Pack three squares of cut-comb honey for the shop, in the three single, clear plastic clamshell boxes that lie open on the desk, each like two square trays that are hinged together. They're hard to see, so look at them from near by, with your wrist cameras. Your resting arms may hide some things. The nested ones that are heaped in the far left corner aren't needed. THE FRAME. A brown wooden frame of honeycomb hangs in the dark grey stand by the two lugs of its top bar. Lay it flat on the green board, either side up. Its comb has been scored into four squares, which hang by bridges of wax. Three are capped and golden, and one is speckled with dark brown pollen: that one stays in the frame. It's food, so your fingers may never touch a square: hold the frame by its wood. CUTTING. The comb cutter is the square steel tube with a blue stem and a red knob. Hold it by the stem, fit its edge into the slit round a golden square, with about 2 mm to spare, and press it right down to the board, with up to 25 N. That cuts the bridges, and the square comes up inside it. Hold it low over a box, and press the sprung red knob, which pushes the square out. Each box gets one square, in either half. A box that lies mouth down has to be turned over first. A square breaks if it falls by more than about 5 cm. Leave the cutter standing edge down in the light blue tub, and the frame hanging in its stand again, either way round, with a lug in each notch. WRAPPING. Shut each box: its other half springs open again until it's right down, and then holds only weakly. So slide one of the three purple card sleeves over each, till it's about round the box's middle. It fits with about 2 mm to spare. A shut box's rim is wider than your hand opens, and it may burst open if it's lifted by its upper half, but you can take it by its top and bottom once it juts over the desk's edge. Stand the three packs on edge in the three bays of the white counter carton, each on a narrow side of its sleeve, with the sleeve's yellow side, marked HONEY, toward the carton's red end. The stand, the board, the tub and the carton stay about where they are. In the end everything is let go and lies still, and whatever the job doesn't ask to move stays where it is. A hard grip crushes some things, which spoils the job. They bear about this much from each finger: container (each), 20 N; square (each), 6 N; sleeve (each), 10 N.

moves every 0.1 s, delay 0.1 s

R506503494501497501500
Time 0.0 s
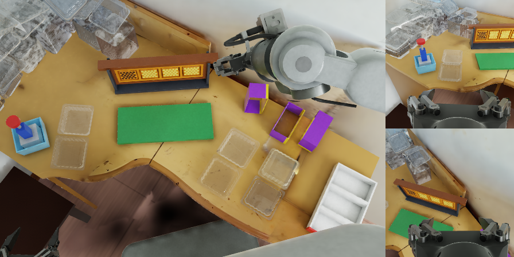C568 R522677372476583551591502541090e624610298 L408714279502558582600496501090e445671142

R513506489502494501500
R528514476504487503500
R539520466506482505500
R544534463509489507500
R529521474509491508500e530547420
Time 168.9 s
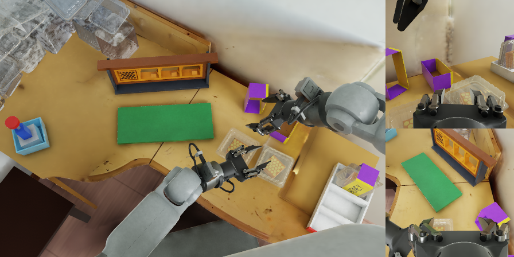C568 R541723359453582531555500583089e639628276 L550755338584534543547498412051e435707240

L499504500
L498502500
L499502500
L499502500
L499502500
L499502500
L499502500
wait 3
R500504496 L497497499
R499509493 L496492498
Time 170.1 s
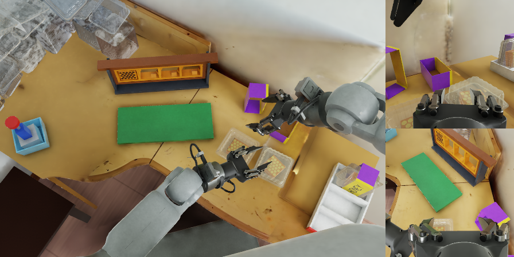C568 R541723359453582532555500583089e639628276 L551755338584534543546499411051e434706242

R498523483 L490483493499500499520
R498534475499499499500 L486474489499500498520
R498539468 L473475476497499495514
R496538469 L463478463494499493500
R497533472 L456486460491498493500
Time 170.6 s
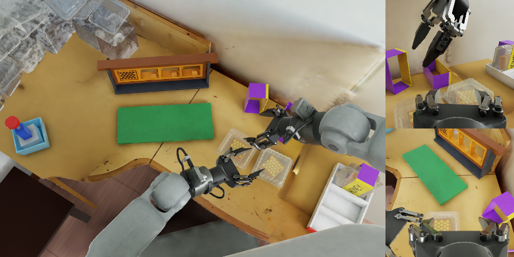C568 R540735352453582533556499583089e639628277 L540749330584534542547493412070e424705234

R498528476 L458484464491497491500
R498518484 L459488469487497488500
R498512488 L458495472484496487500
R498506493 L456500480481495485500
R499503495 L457503482479495483500
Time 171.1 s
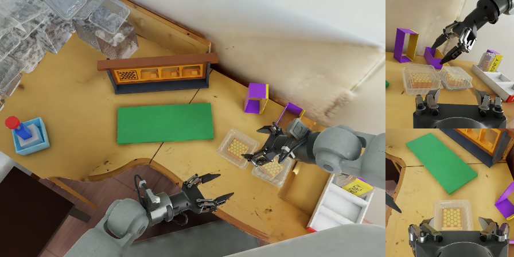C568 R540745344453582532555499583089e638630278 L518746311588527539547462421070e408699214

R499501497 L456509488478494484500e495495476
R499501497 L458512490477493484500e500498480
R499501497 L462514495477493483500
R499501497 L463517497477494484500
L465518501477494484500
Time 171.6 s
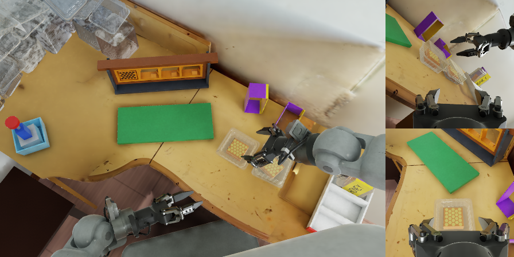C568 R539745344453583531555499583089e638630279 L498751304591513540534420450070e405696205

L467518501477494483500
L469518502477494484500
L468517504478494485500
L474513504483495487500
L479512503486495490500
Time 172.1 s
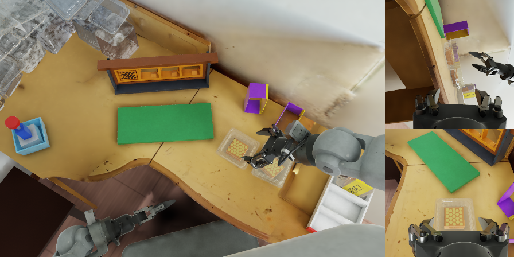C568 R539745343453583531555500584089e638630279 L482759302589503545508401490070e407698207

L487507503491497493500
L492504503495498496500e493496511
L497499504498499498500e492495509
hold
L503499500
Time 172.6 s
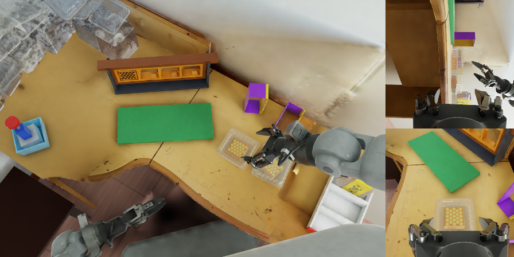C568 R539745343453583531555500584089e638630279 L476762303587500549499400502070e406697210

L502498500
L502498501
L502498501
L501498501
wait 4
R495510504
R490518506
R491518504499499500500
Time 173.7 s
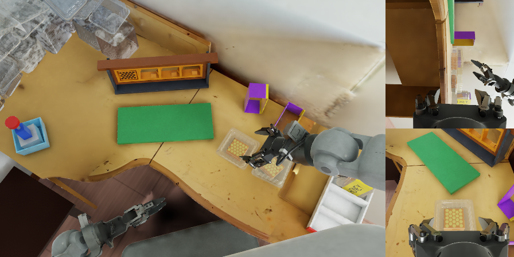C568 R538747344453582532555499583089e637630281 L477762303588500548499400502070e406697210

R492515502
R494513504
R495512503
R497509502
R498508502
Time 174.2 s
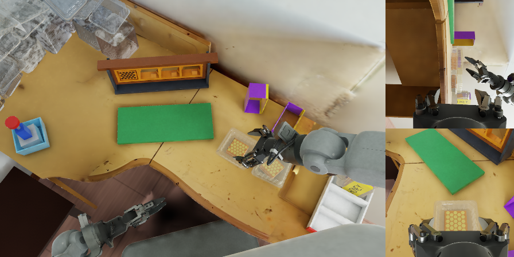C568 R534754346452582531554500584089e633633288 L477762303588500548499400502070e406697210

R498507502
R497508502
R497508502
R498507502
R499504502500500500495
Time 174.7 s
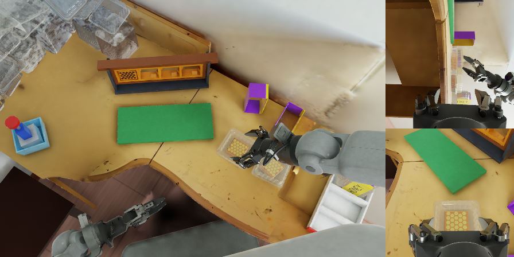C568 R533757346452582531554500584089e631634291 L477762303588500548499400502070e406697210

R500502501500500500495
R501501500499500500495
R501501500499500500495
R501501501500500500495
R501501500500500500495
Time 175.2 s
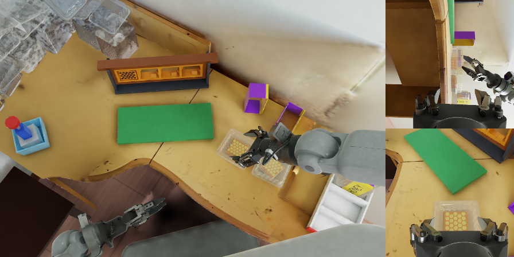C568 R532757347452582531554500584085e630635292 L477762303588500548499400502070e406697210

R501501500500500500508
hold
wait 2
R499499498
R497497496
R487498488
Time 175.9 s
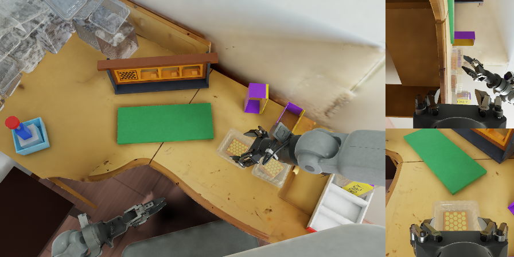C568 R532757347452582531554500584085e630635292 L477762303588500548499400502070e406697210

R477498480
R469498472
R467498470
R467498470499498501500
R466498471
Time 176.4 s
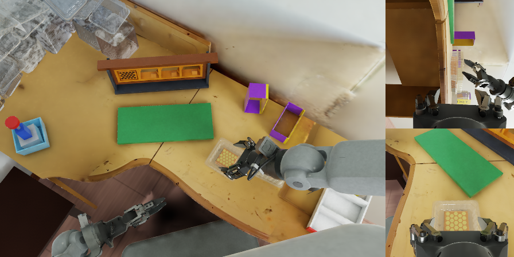C568 R523757337453582532555499584086e627638296 L477762303588500548499400502070e406697210

R466498473
R464498473
R463498476499498501500
R461498479499497501500
R464498484
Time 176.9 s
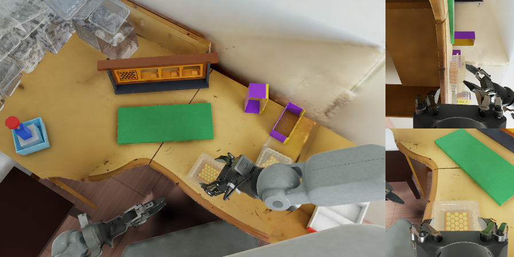C568 R508757326453583531554499584086e619644303 L477762303588500548499400502070e406697210

R466498486
R472498489
R477498491
R485498495
R489498497
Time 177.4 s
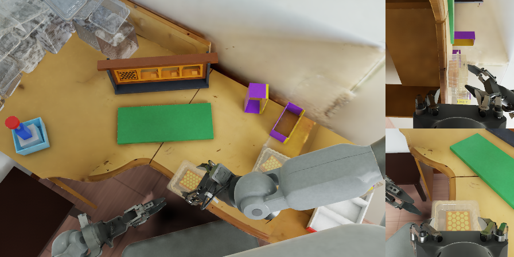C568 R495757321452583529552500585086e610649310 L477762303588500548499400502070e406697210

R494500499
R497502499
hold
hold
hold
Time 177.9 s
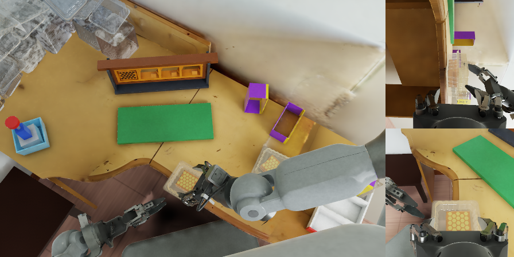C568 R493757320451582530552500585086e608650311 L477762303588500548499400502070e406697210

hold
R500501500500500500514
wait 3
R499498500
R499498500
R500495500
R502491499
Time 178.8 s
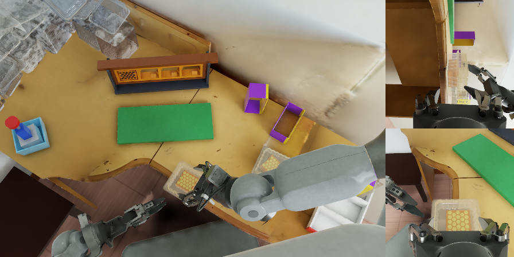C568 R494758320452583529552500585089e609649310 L477762303588500548499400502070e406697210

R506482499500499500500
R509474499
R516476513503489496495
R523482525505479491495
R530484541508477489495
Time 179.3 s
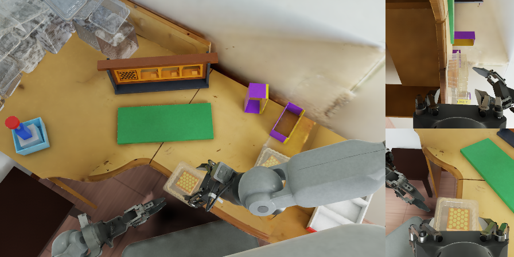C568 R498750319452585523539498592087e613642309 L477762303588500548499400502070e406697210

R530484544508476490495
R530485544508476489495e500455503
R531485544508476489500e493454507
R529484543508474489500
R529484543508474488500
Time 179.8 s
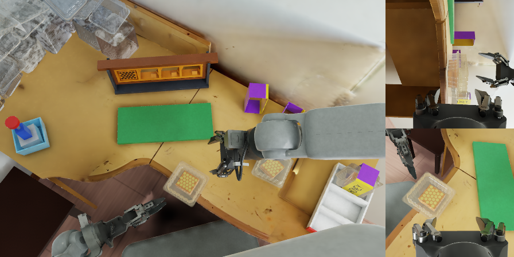C568 R511744336460591511491484598080e615623309 L477762303588500548499400502070e406697210

R528485541508474488500
R527485540508474489500
R528486539507475489500
R528486539507475488500
R528486539507474488500
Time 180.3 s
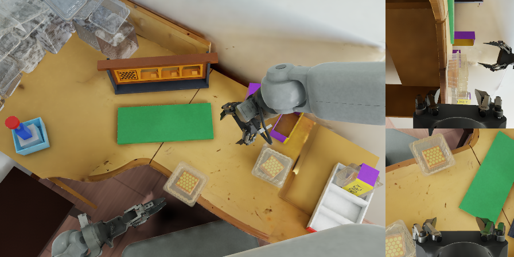C568 R524738354475597506442480579080e608609312 L477762303588500548499400502070e406697210

R527486538507474489500
R528486538507474489500
R528486537506474488500
R528486537507474488500
R528487537507474489500
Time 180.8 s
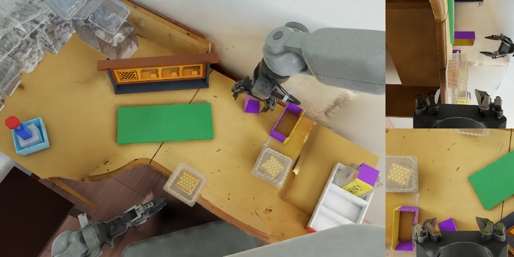C568 R539732373493599509406490534080e600601315 L477762303588500548499400502070e406697210

R523493531505479491500
R519499527505483492500
R510509515503491496500
R504517505
R502515501e491505506
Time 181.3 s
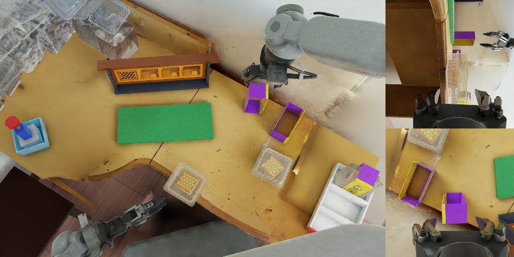C568 R546733383500599515400498509080e595599317 L477762303588500548499400502070e406697210

R501510501e492502505
R500504501
hold
hold
hold
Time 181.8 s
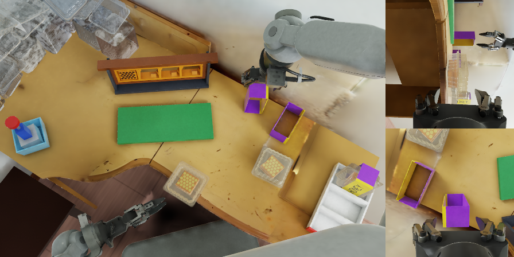C568 R546735383500599515400499509080e593601319 L477762303588500548499400502070e406697210

R500502501500499500495 L503500501500500500495
R500504501500499500495 L505500502500500500495
R501505500500500499495 L506500503
R500505500500500499495 L505500503e494497509
R500504500499500500495 L504500503e492495510
R500503500 L504502500
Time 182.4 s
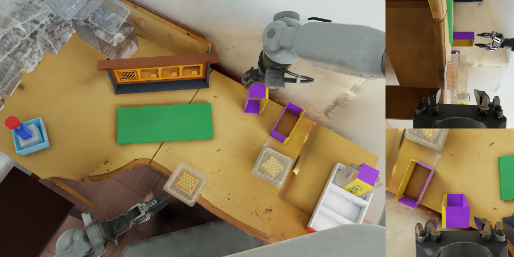C568 R546737383501599515400499509072e592602319 L479761305587500549498400502066e406697212

R500504500 L505501501
R499504500 L505500502
R500504500 L506499503e496497508
R499503501 L505500503e494496510
R499504501 L504501501
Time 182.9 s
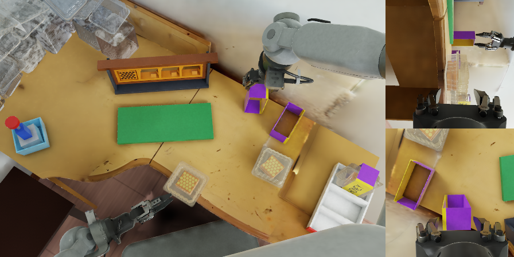C568 R546739383500599514400499509070e592603320 L482761306587500549498400502066e405697214

R499504501 L504501501
R500504501 L505501502
R500504501 L506500503
R500503501 L505500503e496497508
R499503501 L504500503e495496509
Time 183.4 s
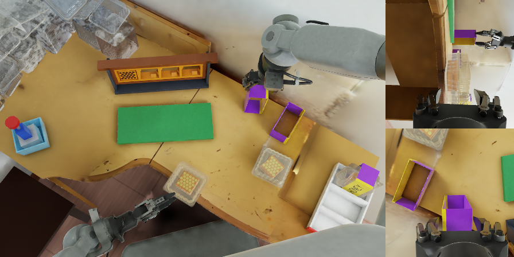C568 R546741384500599514400499509070e591604321 L484761307587500548499400502066e405697216

R499504501 L504502501
R499504501 L504501502
R500504501 L505501502
R500503501 L505500502
R499504501 L505500502e498498507
